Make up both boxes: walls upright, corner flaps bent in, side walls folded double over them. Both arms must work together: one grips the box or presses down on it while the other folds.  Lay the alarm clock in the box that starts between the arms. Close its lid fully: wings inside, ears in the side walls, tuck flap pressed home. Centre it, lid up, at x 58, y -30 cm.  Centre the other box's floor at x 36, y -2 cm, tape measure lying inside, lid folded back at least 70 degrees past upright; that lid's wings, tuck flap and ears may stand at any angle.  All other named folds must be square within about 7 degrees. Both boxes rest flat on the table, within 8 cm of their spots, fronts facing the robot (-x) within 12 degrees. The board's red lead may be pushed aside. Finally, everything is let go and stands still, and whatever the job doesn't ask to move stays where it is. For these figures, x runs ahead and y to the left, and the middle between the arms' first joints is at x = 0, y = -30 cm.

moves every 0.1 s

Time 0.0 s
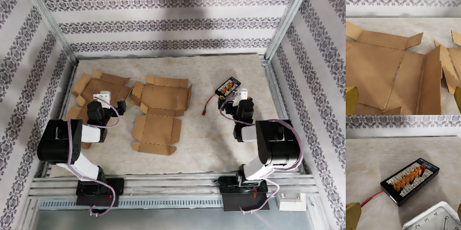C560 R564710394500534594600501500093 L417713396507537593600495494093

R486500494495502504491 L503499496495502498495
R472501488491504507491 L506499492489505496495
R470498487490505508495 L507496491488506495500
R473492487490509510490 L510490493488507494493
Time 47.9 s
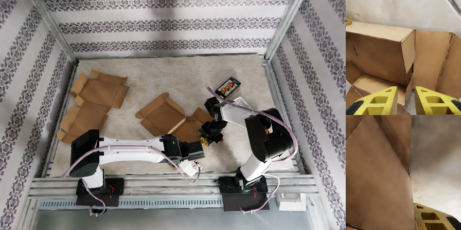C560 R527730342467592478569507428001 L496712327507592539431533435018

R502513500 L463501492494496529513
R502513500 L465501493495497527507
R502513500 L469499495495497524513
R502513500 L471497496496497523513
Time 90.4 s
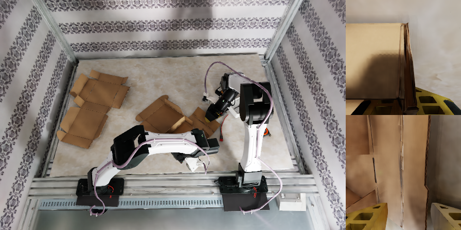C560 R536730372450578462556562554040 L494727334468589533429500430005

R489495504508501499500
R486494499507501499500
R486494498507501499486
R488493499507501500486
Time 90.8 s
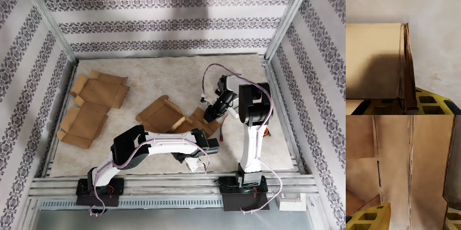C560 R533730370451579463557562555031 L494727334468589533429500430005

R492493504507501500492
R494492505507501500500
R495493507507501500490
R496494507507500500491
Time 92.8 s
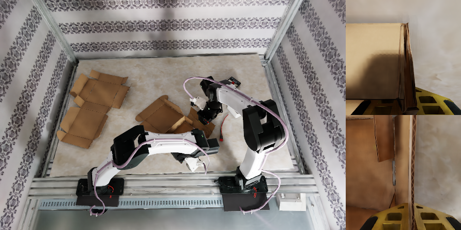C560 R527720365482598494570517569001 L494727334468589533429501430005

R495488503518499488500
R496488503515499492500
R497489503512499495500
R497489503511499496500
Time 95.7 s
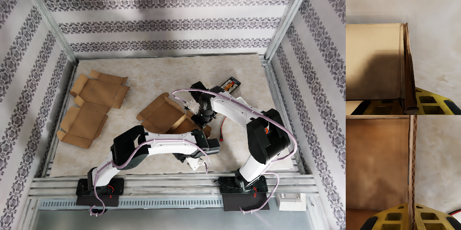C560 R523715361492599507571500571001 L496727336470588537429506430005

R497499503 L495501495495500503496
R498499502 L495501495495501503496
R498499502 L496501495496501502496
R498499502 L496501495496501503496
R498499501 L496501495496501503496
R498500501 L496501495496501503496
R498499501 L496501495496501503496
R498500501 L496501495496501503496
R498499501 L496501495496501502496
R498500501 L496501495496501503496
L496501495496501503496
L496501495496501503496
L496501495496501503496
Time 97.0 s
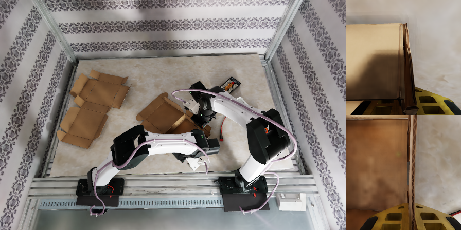C560 R523715362492599507570500571001 L496727336470588537430506429005

R499500501500501501520 L496501495496501503496
R499500501500501501520 L496501496496501503496
R501501499499502500514 L496501495496501503496
R509507492494505496500 L496500496497500502496
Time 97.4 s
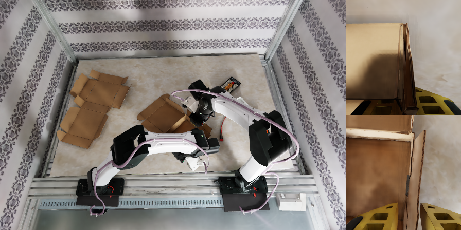C560 R520713365486598514567499574019 L495727335470589535428503431005

R512509490493505494500 L497500496
R511509490493505494500 L497500497
R511509491493505495500 L497500497
R510508493494504495500 L497500497
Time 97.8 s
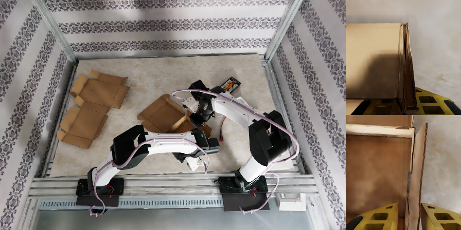C560 R520713363487599511568501573020 L495727335470589535428503431005

R508497496496503496500 L497500497
R506485499498501497500 L497500497
R505473503 L497500497
R505469503 L497500497
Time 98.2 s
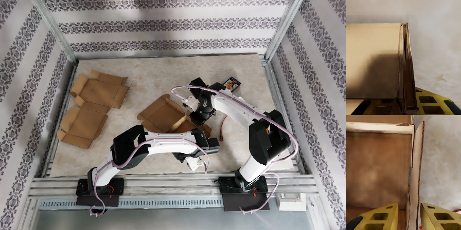C560 R521709363489599509569502572020 L495727335470589535428502431005

R506478500 L497500497
R507489498 L498500498
R507495497
R506496499
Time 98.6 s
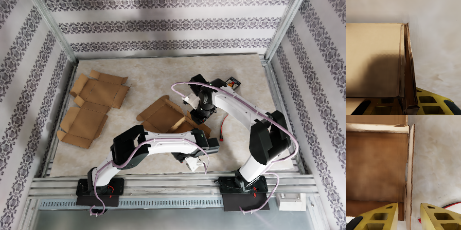C560 R521706362490599507570502572020 L495727335469589533428500430005

R505496501
R504496502
R503496502
R502496502
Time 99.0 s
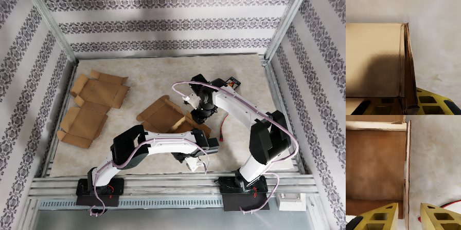C560 R522706363490599507570502571020 L495727334469589533428500430005

R501496501
R501496501
R501496501
R501497501
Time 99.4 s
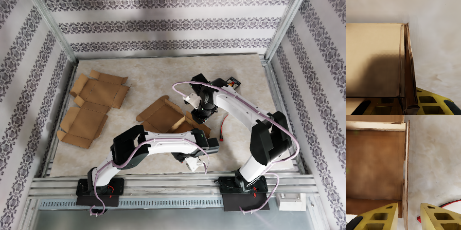C560 R522705363490599508569502572020 L494727334468589532429500430005

hold
hold
hold
R507501508500501500508
R514501516500501500508
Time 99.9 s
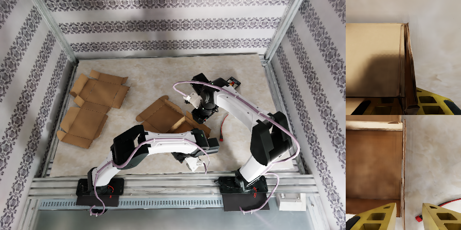C560 R524704364490599509570501571025 L494727334468589532429500430005

R520503522500500500513
R520506523499499500509
R511510514497498499500
R503512506496497499500
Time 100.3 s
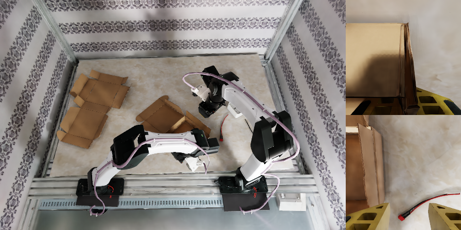C560 R531702371490599512572499570035 L494727334468589532429500430005

R497527500495497499500
R496541499495498500500
R496541498495498500500
R496535498496498500500
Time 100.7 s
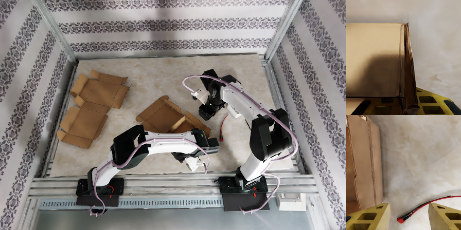C560 R531708370491599509571500571035 L494727334468589532429500430005

R489522497
R484518492
R481518485
R478517481
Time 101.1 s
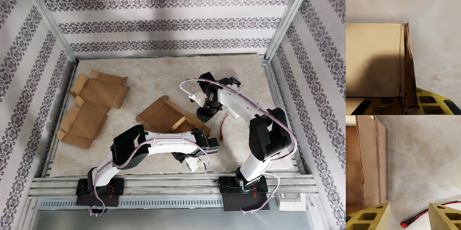C560 R528711368491599508569500573035 L494727334468589532429500430005

R478514481
R479511482499503501500
R484516485500503501500
R488523489500503501500
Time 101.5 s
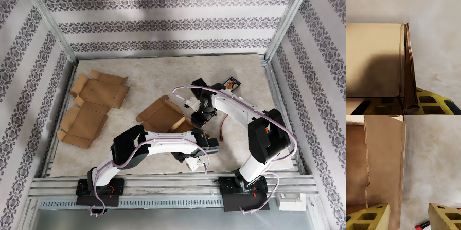C560 R523713363491599507568501573035 L494727334468589532429500430005

R494529494500503501500
R495532498
R495525500
R495526501
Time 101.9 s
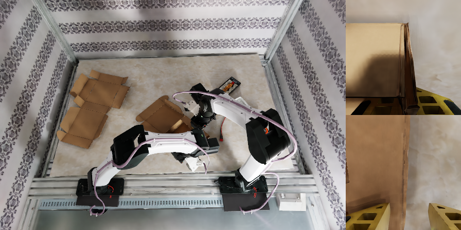C560 R523718362490599508569501572035 L494727334468589532429500430005

R495527500
R497529499
R497527498
R498527497497501499495
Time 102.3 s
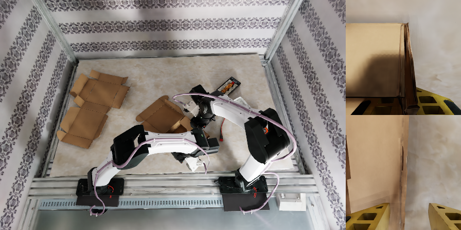C560 R522720363489599510569500572035 L494727334468589532429500430005

R498527497497501499495
R498529496497501499500
R499530496497501499500
R499531496497501499500
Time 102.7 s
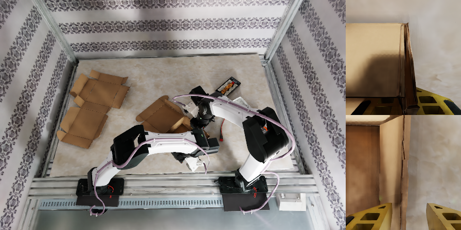C560 R522723363489599510569500572031 L494727334468589532429500430005

R499528495497502498500
R499524495497501499500
R499521495497501499500
R500520495497501499500
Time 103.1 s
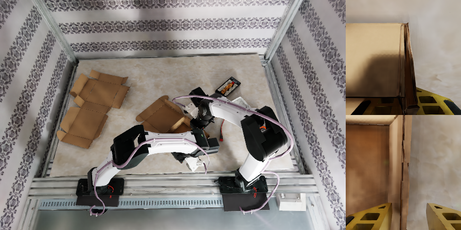C560 R522725363489599510569500572031 L494727334468589532429500430005

R500519495497501498500
R500520494496501498500
R500516495497501499500
R499509496498501499469
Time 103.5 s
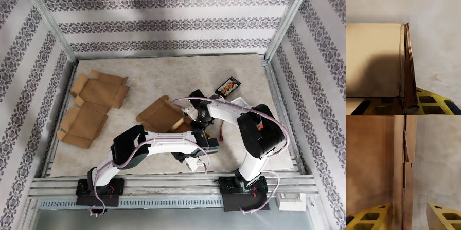C560 R522729362491599507570501572021 L494727334468589532429500430005

R498502499500500500469
R498500501500500500489
R500500501500499500495
R500500501500499500495
R500500501500499500495
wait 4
L499500499500500501526
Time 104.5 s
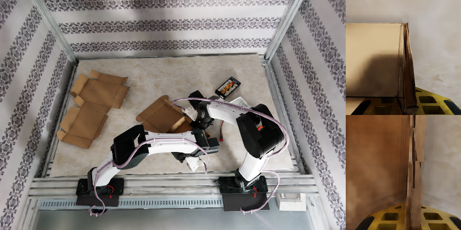C560 R522729361491599508571501571005 L495727335469589533429501430008

L499500499500500501526
L499499499500500500518
L500495499
L501494500
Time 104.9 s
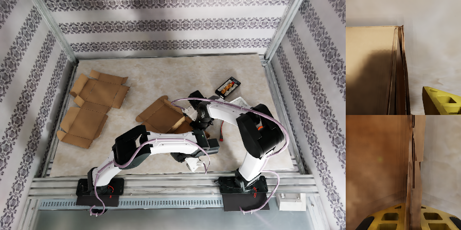C560 R522729361491599508570501572005 L494729335467589532429499430030

L501494500
L501484500
L501474500
L501467500
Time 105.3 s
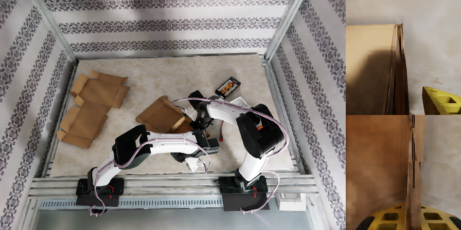C560 R522729362491599508570501572005 L495728335467589532429500430030

L500461500
L498462499
L496469498
L495473498
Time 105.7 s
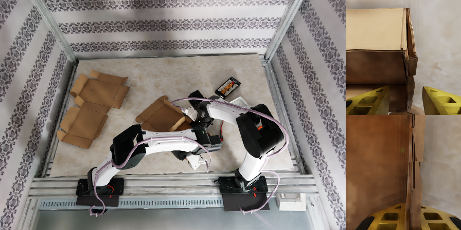C560 R522729362491599508569501572005 L496722335469589533429501429030

L495475498
L496475499
L497474499
L497473499
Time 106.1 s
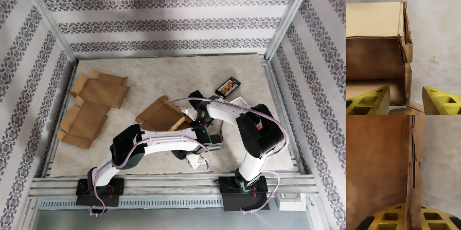C560 R522729362491599508569501572005 L495719335468589533429500429030

L497473499
L497475499
L496478499
L496481499
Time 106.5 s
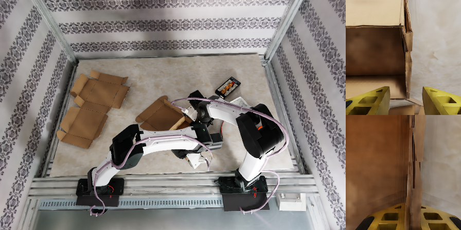C560 R522729362491599508569501572005 L496717335468589533429500429030

L497483499
L497483499
L498483499
L498485499
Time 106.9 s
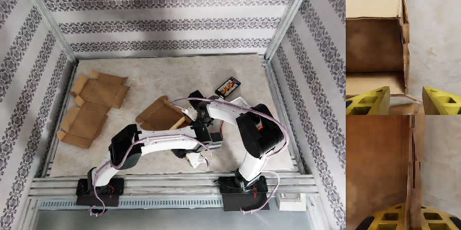C560 R522729362491599508569501572005 L495714335468589533429501429030

L498490500
L498497499
hold
L500502500
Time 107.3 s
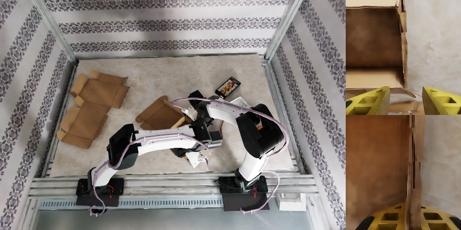C560 R522729362491599508570501572005 L495712335469589533429501429030

L501502500
L501502500
L501502500
L501502500
L501502500
L501502500
L501502500
L500502500
L486499496500496501500
L472496491500493501500
L459493486500489501500
L468490488501490499500
R500495500 L469488493501488497500
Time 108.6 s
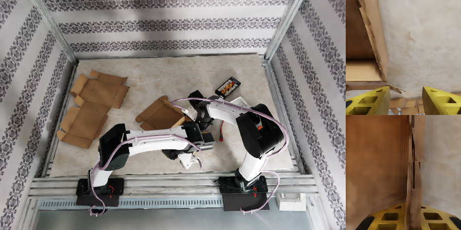C560 R522729362491599508570501572005 L485710331465589530434500425030

R500490500 L463491496501485498500
R500488500 L461495497500486500500
R500489500 L462493508500481498500
R501491498 L463493517500478496500
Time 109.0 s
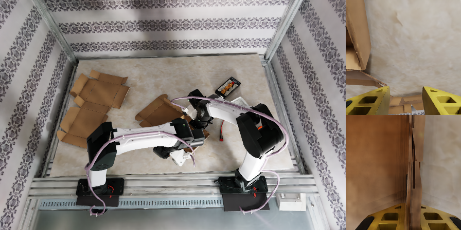C560 R521728363491599508570501571005 L476707332463589525446501416030

R502492497 L470496514499482498500
R499492499500504500496 L473497520499482498500
R497492500500510500496 L477499524499482497500
R496492501501511500496 L478499523499484497500
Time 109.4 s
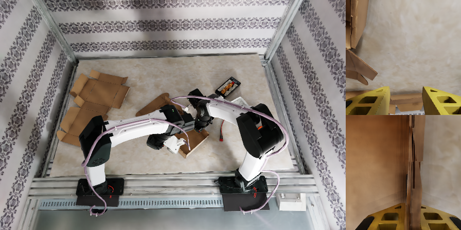C560 R521728363490599508574502567005 L468706340461591517463501407030

R495494501500513500496 L477497528499482497500
R494496501500514499496 L480496530500482496500
R495495501500513499496 L484495528500484495500
R495495501501514499496 L482496530500483496500
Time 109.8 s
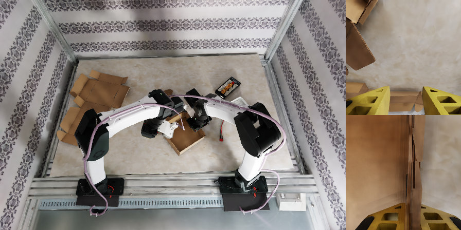C560 R519728363491599509583502556005 L461705351463592510481503402030

R495494501501516499496 L482499530498482496500
R495495501501514498496 L484501526497484497500
R494494501501516498496 L483504527497482498500
R493494501501518498496 L483505526497480498500
